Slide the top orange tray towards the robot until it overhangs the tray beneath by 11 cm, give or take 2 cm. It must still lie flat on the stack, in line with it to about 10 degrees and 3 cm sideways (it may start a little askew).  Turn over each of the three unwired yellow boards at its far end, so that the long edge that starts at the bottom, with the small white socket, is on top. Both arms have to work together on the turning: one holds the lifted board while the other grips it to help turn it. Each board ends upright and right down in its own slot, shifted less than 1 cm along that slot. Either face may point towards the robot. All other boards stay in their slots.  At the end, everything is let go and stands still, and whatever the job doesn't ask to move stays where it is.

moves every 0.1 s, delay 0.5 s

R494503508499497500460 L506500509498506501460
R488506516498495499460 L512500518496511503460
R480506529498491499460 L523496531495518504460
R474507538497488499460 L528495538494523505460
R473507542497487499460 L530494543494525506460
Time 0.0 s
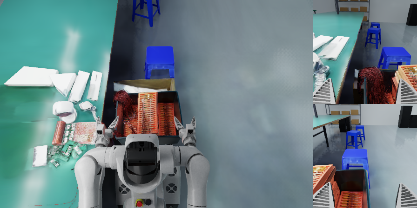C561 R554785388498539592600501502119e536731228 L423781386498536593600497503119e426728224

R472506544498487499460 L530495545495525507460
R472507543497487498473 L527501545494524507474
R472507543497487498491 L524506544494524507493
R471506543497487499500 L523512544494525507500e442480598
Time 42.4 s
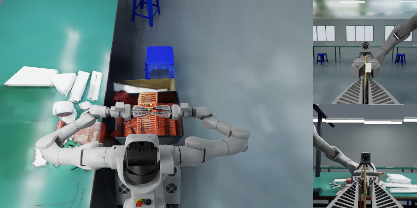C561 R500758386401487497497501600023e613731320 L495759387600501502503498400006e366720324

R509517530501501482500 L497518525502500524494e502500509
R508517529501501482500 L499521520499500523494
R507517529501501482500 L500518522500501522494
R507517529501500483500 L501514525501501522494
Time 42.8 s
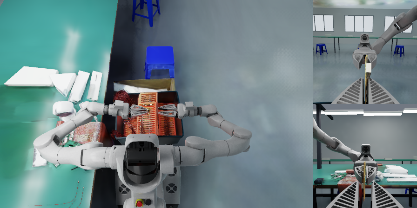C561 R509764390400498497497502600023e614729320 L492765390599515501502497400006e365716325

R506516529500500483500 L502512525502501522494
R506516529500501482500 L502511526502501522494
R506515529501501482500 L502510526502501522494
R505515529501500483500 L502509528502501522494
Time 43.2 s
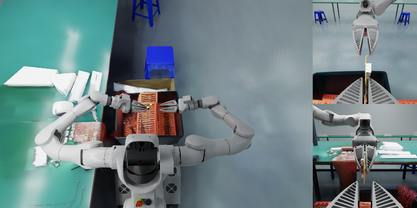C561 R513774400403524498498502600023e614725324 L489775400588548502503498400006e366715330

R504515529501500483500e489503527 L502509528502501522494
R504514528501500483500 L502508529502501522494
R503518520499500484500 L502508529502500522494
R502511516499500489500 L503509530502500522494
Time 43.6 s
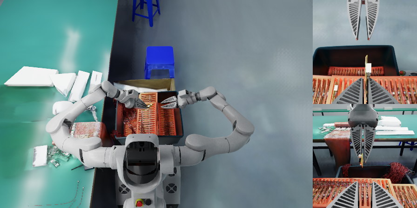C561 R516783410412548498499503600023e613723331 L488785408567574500503498400006e374715346

R501505514500500492500 L503511529502501522494e570456534
R501502508500500496500 L505521523502501516494e557472522
R499498503 L506528521503501509494
R500498501 L505531506501501504494
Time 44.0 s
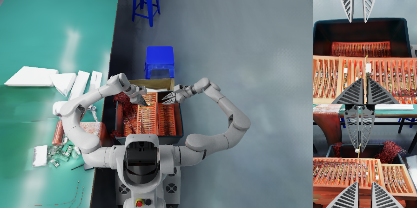C561 R519791420427569499500501600023e609723340 L486794417539592499503498400006e391708366

R500498500 L504527500
R500498500 L503515499e503502501
R500498500 L502506499e502497500
L503497502
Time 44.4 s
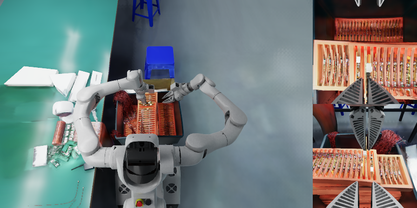C561 R519793425434575499500501600023e606723346 L486804427513599500503499400006e413697378

L503497501
L503498500
L503498500
L502499500
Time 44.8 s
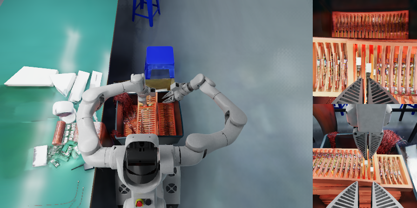C561 R519793425434575499500501600023e606723346 L486813427510599500503500400006e418700380

L502499500
hold
hold
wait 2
L500502500
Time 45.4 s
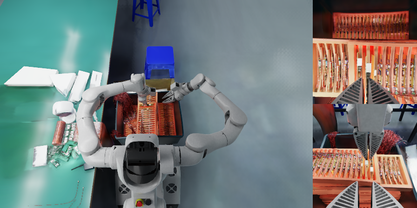C561 R519793425434575499500502600023e606723346 L487813427511599500503500400006e419700380

L500504500
L500506499
L500507498
L500507498
L499505499e502496500
L499504499e501495500
L498500503
hold
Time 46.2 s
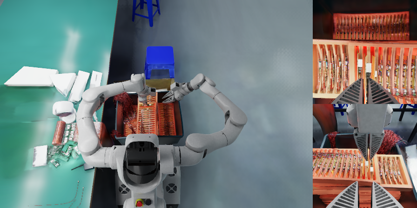C561 R519793425434575499500502600023e606723346 L487813428511599501502500400006e419700380

L498501500
L499501500
L499503500
L499505499
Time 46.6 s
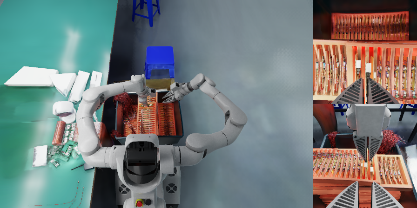C561 R519793425434575499500502600023e606723346 L487815427511599500502500400006e419700380

L500504499
L500506499
L500507499
L499508499
L499508499
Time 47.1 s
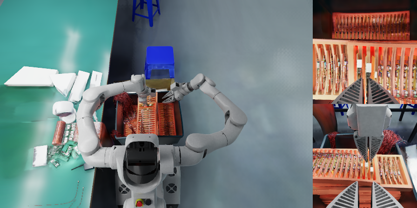C561 R519793425434575499500502600023e606723346 L487815428511599501502500400006e420699380

L500500500
L500500500
L499500500
hold
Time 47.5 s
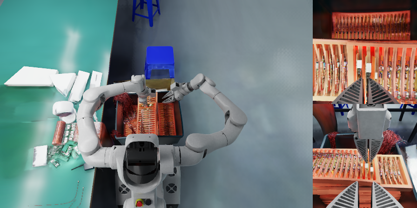C561 R519793425434575499500502600023e606723346 L487816428511599500503500400006e420700380

L498500501
L497500502
L497500503
L498500503
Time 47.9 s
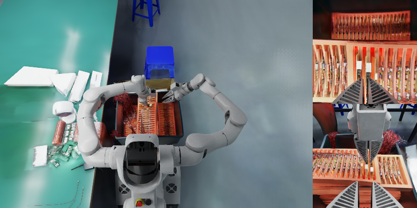C561 R519793425434575499500502600023e606723346 L487817428512599500502500400006e420700380

L498500502
L499500502
L499502501e503496501
L499504501e503496501
L501503502
L501504501
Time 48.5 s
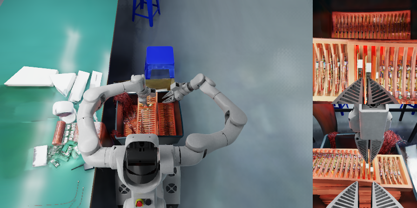C561 R519793425434575499500502600023e606723346 L487817428511599500503500400006e420700380

L500503500
L500503500
L500502501
hold
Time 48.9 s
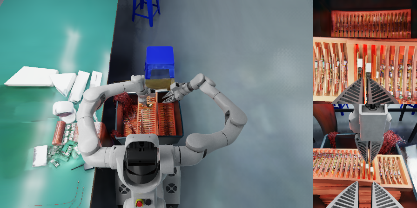C561 R519793425434575499500502600023e606723346 L486818428511599500502500400006e421699380

hold
hold
L500501500500500500514
L500501500500500500507
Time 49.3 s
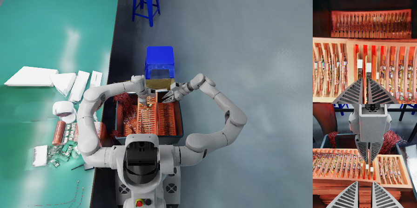C561 R519793425434575499500502600023e606723346 L487818428511599500502500400006e421700380

L500501500500500500505
hold
hold
hold
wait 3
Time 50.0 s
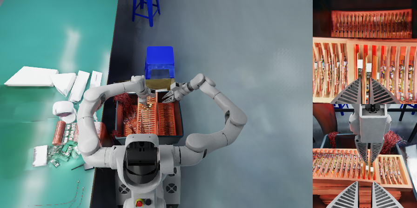C561 R519793425434575499500502600023e606723346 L487819428511599500503500400013e421700380

L499493499
L499487498
L496487493
L494490488
L494499490
L496506495
L498506497
L499502497e503497501
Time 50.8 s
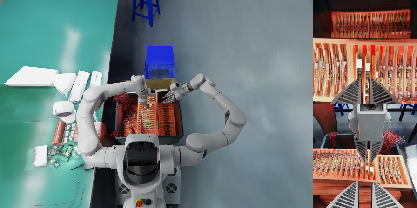C561 R519793425434575499500502600023e606723346 L487817427511599500502500400012e420699380

Le503496501
L500496502
L501497502
L501497501
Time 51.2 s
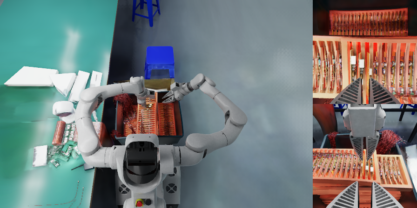C561 R519793425434575499500502600023e606723346 L485817424511599501502500400012e417699379

L500498501
hold
hold
hold
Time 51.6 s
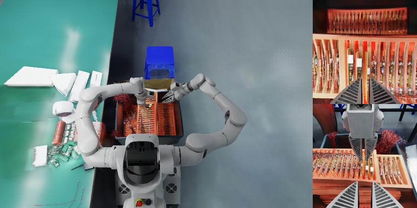C561 R519793425434575499500502600023e606723346 L485818424511599500502500400012e417698379

hold
L500502500
L500504500
L500506500
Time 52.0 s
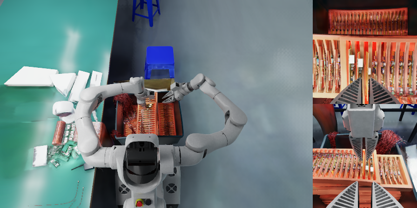C561 R519793425434575499500502600023e606723346 L485817424511599500502500400012e417698379

L499507499
L499507499
L499506500e506498501
L499506500e506498501
L501503503
L500500500
L500500500
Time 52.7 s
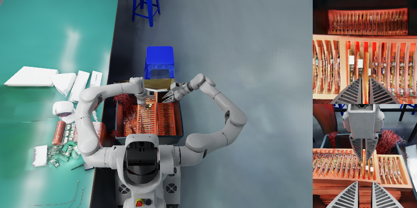C561 R519793425434575499500502600023e606723346 L485818424512599500502500400012e417699379

hold
hold
L499501500500499501488
L499502500500499501488
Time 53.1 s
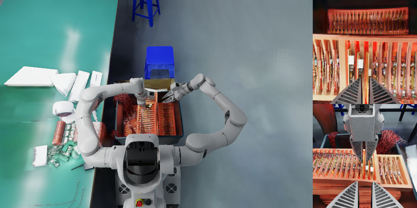C561 R519793425434575499500502600023e606723346 L485819424511599500502500400012e418698380

L499502500
hold
hold
hold
hold
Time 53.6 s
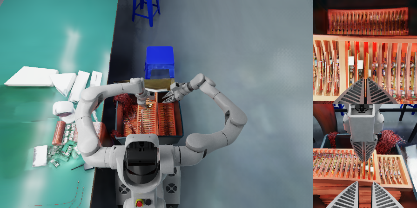C561 R519793425434575499500502600023e606723346 L485819424511599500502500400001e418698380

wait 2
R499497497500500502500 L499492500
R498495494500500504500 L499484500
R496491489500500508500 L500477500
R495489487501500510500 L500474500
R496489484501500511500 L501469496499500495500
R496489483500500512500 L503465492499500490500
R496488483500500512500 L503470487500500484500
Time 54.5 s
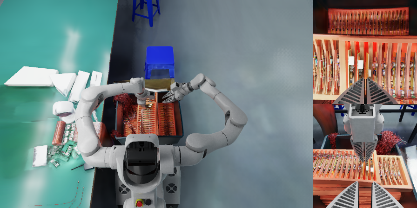C561 R519792424433574499500502600023e606723345 L485818424511599500503500400001e418697380

R497488484500500512500 L503476483500500481500
R496488483500500512500 L500482479499500480500e440510469
R496489483500500512500 L501482480499500480500
R496489481499500512500 L501480482500499479500
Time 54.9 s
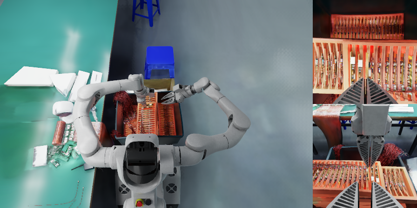C561 R517787418423564499499501600023e609723339 L486807423515599500503499400001e413692378

R497489481499500512500 L502481481500499479500
R497490481500500512500 L501482479499500480500
R496490481500500512500 L502481479499500480500
R496489481499500512500 L502480480500500480500
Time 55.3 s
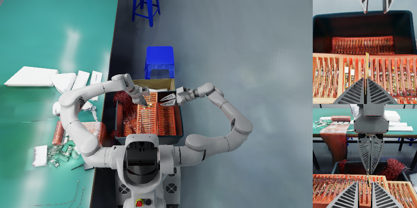C561 R514781412413549498499501600023e612724333 L488796417540592500502499400001e392694368

R496489481499500512500 L502481480500499480500
R496489481499500512500 L503480480499499479500
R496489481500500512500 L503480480499500479500
R496489482500500512500 L502480480500500480500
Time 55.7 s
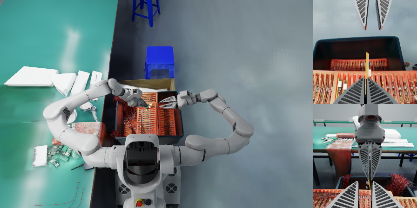C561 R512775406406533498498501600023e613725327 L490787410565576501502499400001e376698353

R496489481499500512500 L502481479499500480500
R495488481499500512500 L502480479499500480500
R495488481500500512500 L502480479499500480500e497519488
R494489482500499511500 L502480479499500480500e499522491
